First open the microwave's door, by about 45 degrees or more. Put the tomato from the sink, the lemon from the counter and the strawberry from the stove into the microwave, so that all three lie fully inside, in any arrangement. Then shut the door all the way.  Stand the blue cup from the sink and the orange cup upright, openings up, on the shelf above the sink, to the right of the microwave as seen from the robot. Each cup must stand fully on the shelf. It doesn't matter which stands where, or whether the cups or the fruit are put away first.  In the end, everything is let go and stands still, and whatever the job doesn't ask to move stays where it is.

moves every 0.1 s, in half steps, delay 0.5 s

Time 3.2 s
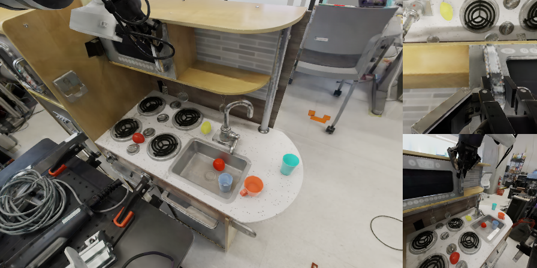C549 R461563381523590537415500552024e399444273

R308498394479558531490
R300498411481556529490
R301498432486554529490
R302496449489552530490
R325496468493544525490
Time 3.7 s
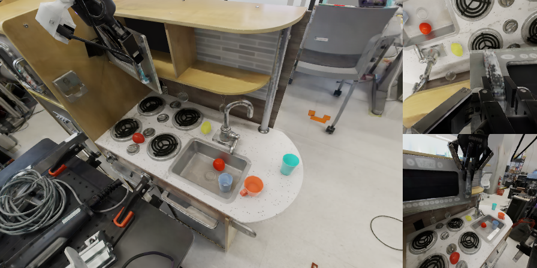C549 R447563366522596519435500576024e392439265

R345496484496538522490
R380496492498528516490
R408494497499520515490
R437494499500510511490
R456494499499504508490
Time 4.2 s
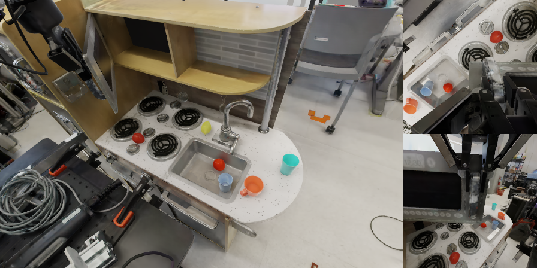C549 R418564353511599503468501595024e386435255

R466494499500502506490
R468494499500502506490
R470494500500500506490
R471494498500500506490
R471494498500500506490
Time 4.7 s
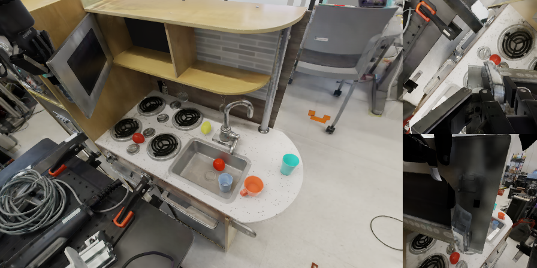C549 R403564351505600500483501599023e384435252

R471494498500500506490
R471494498500500506490
R471494498500500506490
R471494498500500506517
R471494498500500506517
R471494498500500506517
R473494499500500506509
R482494498
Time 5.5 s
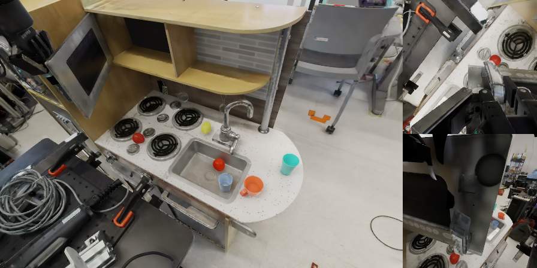C549 R403564351505600500484501599023e384435252

R491494495
R498476493
R501460492499496502500
R502438484499486502500
R502422475497474501500
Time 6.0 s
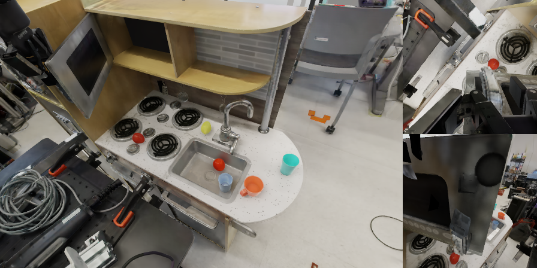C549 R400564352503600500484500599040e383435252

R503428463498456499500
R502440452498444499500
R503466444498434499504
R504488434498426499500
R508508429498422499505
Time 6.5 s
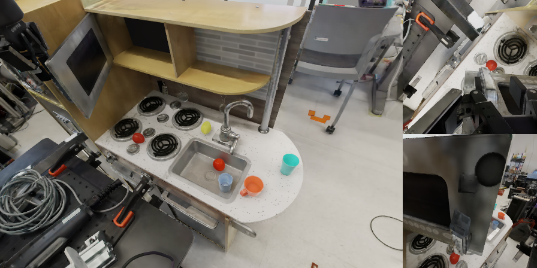C549 R399559352502600501482500598040e383434249

R509518427499420497500
R516524431501420496500
R520526437503420497500
R530530445504418495500
R539532450506418496500
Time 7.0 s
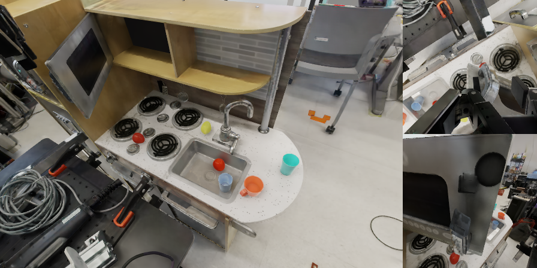C549 R398550346501600501448499585045e383434238

R554536460506418496505
R566538468506418496505
R591542481506418496500
R611548492506420496500
R629556512506426496500
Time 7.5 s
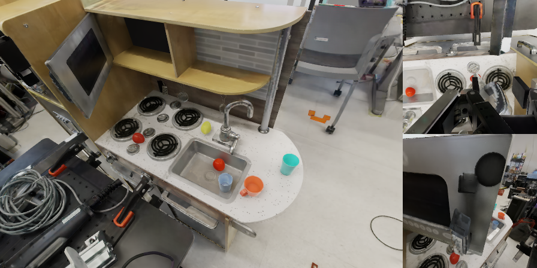C549 R400555336499600500414499551046e385434230

R642564524505432493500
R630570539505438493500
R615574553506444494500
R592578558506450496500
R575580558506454494500
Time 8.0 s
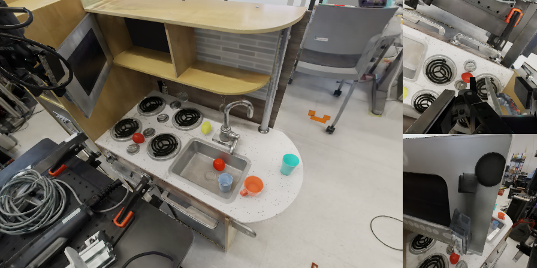C549 R414561331497600504400497505052e388434231

R560582559508458494500
R550584558510458495500
R538592560513458498500
R529600563515456501500
R517616567518454504500
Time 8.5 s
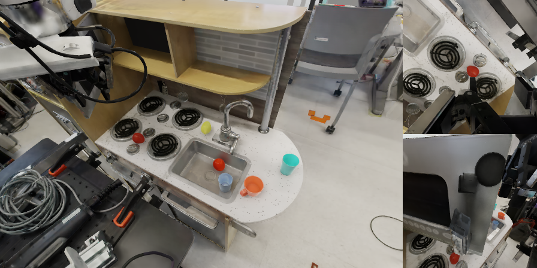C549 R431572336493599510405496471052e392435248

R506630574521452507500
R492644582521450514500
R480654586521450518500
R476656587521452520500
R475656584520454522500
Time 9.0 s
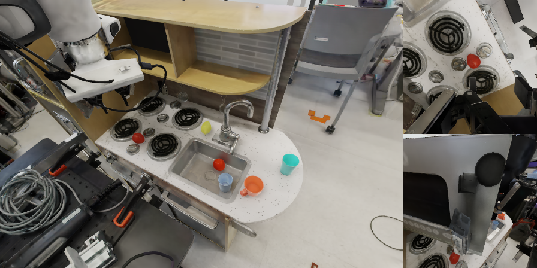C549 R434586346486597518415497448052e391442271

R479640571517462519500
R484626562514470515500
R490598545511480510500
R495574532508486507500
R500546519505492504500
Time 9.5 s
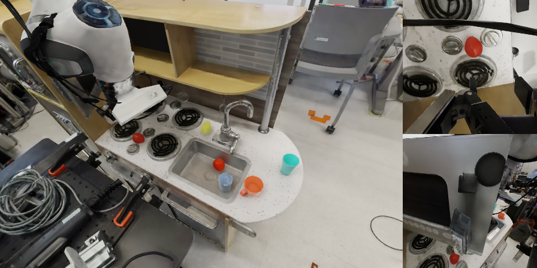C549 R428609360470592524433498425052e399457292

R505526510503494503500
R507514505503496503500
R506510500
R506510496
R506512494
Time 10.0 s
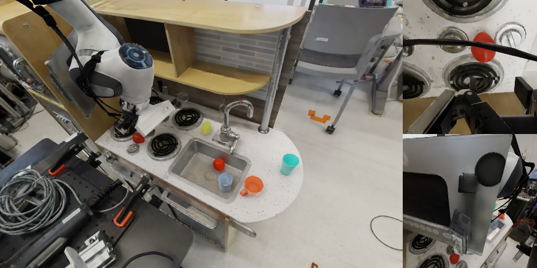C549 R423627368460588524445498416052e406473303

R504512495
R503510497
R501506498
hold
hold
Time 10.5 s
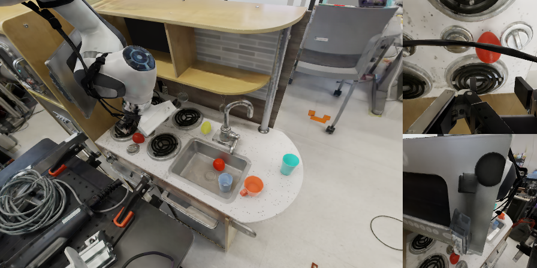C549 R423629370459588524446498416052e407476304

hold
hold
hold
hold
R493510502
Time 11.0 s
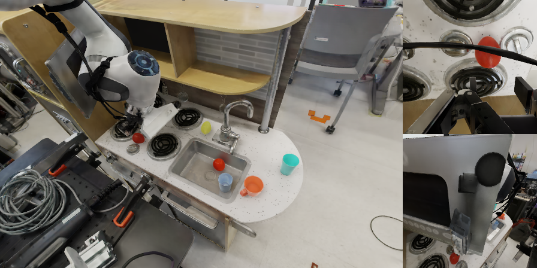C549 R424630369458587525447498415052e409477304

R485520507
R476536513
R473548518
R479560516
R488566515
R498566512500504494500
R503562510502504494500
R507554509502504494500
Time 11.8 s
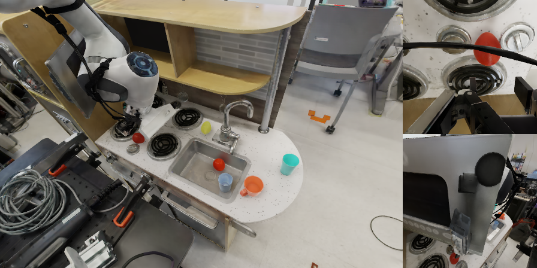C549 R421632370456587524448497415052e409478305

R509546510501504496500
R510536508501504496500
R512528508501504496500
R510520508501504496500
R508514507504504495500e513512498
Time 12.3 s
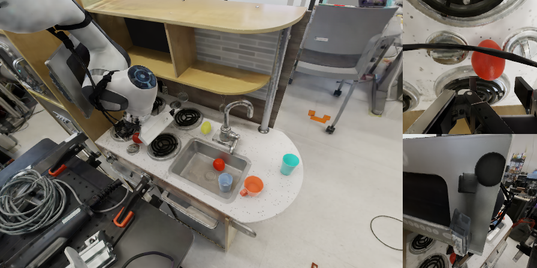C549 R418642371456587523448497415052e409486309

R506510506504504495500e511508498
R507508505
R508506501
R508506501
R504506499499502497460
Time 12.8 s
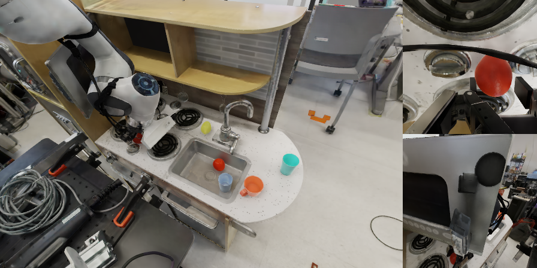C549 R418646372456587523448496415052e410490310

R500504500499502497460
R500504500500500500460
R500502500500500500460
R500502500500500500462
R500502500500500500462
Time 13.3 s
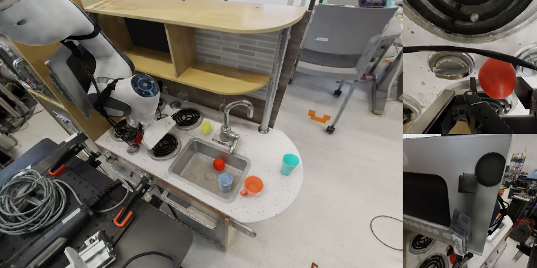C549 R419647372458587525447498415050e411491309

R500502500500500500462
hold
hold
hold
hold
